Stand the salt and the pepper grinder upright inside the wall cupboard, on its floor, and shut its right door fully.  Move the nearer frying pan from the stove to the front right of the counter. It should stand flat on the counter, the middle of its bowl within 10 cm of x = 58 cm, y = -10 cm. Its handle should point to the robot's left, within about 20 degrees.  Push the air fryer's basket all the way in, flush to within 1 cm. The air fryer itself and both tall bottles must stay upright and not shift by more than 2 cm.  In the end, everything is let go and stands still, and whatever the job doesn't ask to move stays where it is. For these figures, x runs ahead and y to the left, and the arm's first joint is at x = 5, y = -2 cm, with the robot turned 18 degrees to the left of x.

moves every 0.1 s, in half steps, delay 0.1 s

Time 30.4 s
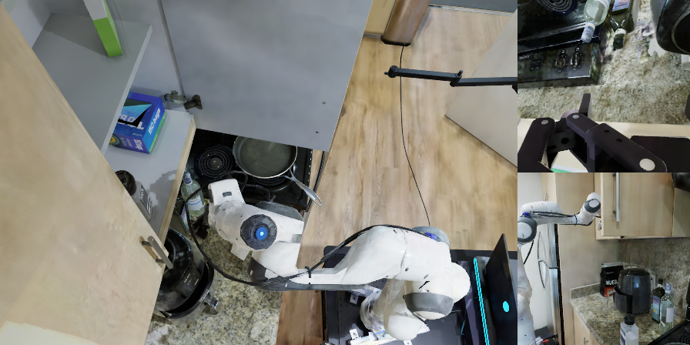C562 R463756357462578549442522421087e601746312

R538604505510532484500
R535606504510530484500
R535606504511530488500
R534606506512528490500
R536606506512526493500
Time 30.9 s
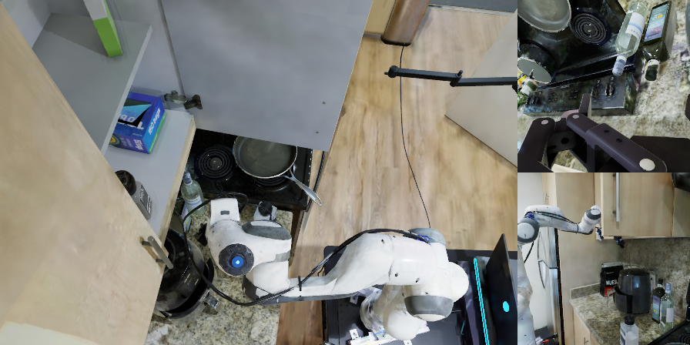C562 R469773360481577561428531438087e600746311

R538606505513524494500
R541604505516524497500
R541604505516524500500
R542606504517522501500
R544606505517522501500
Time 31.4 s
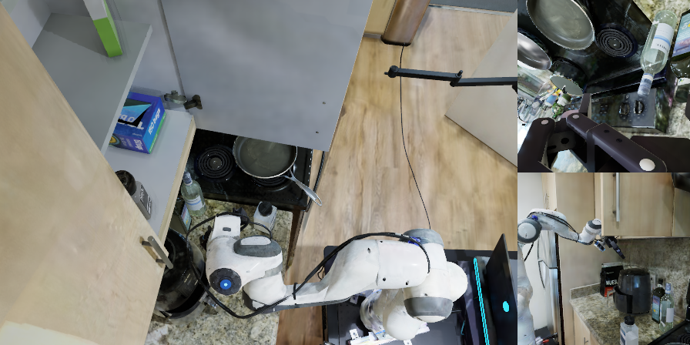C562 R474790363493570571417536456087e599746310

R544606505518520503500
R544606505519520505500
R544606505519520507500
R546608505521520509500
R548606507522518510500
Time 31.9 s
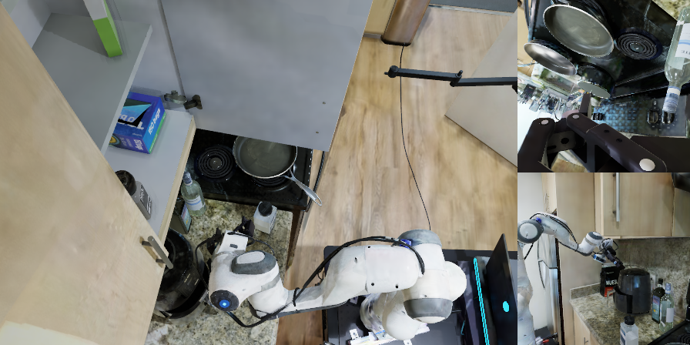C562 R480806365501560580409534475087e598747310

R548606507522518510500
R548606507522518510500
R549606508523520512500
R547606510523520512500
R547606510524520513500
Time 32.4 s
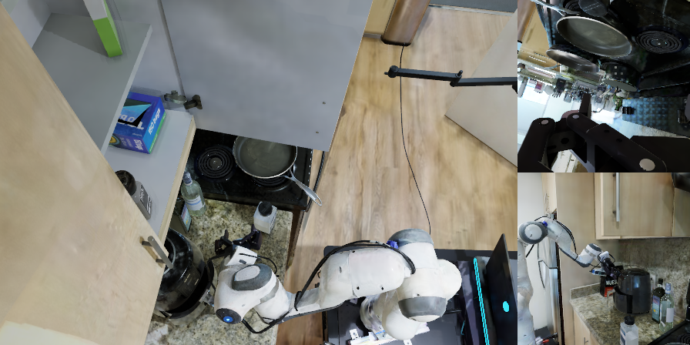C562 R486823368507547588403525494087e593748311

R547606510524520513500
R549606511524520513500
R548606514522520513500
R550604516522520513500
R548602520520520512500e436530507
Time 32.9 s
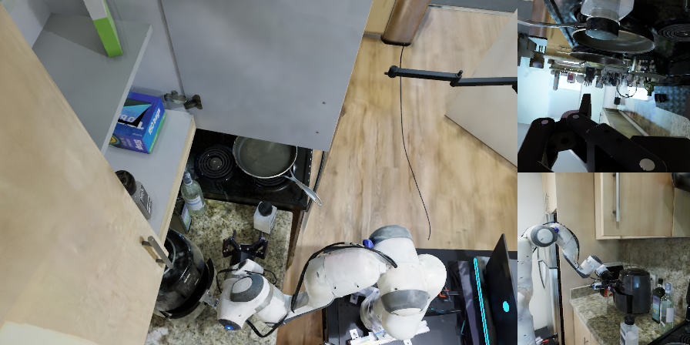C562 R493839372515534593401511512087e583751315

R546594521519518510500e439530505
R538572515514512504500
R536558514510508502500
R531546515507506499500
R530540520504506499500
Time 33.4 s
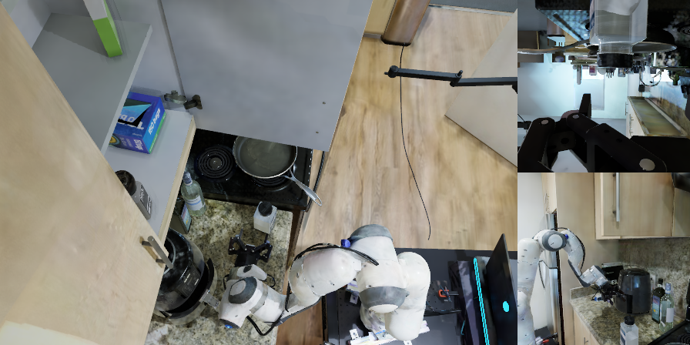C562 R497852376522527594403500523087e573756317

R528536518504504499500
R525532511
R522530508
R524528506499500493500
R523528509499500493500
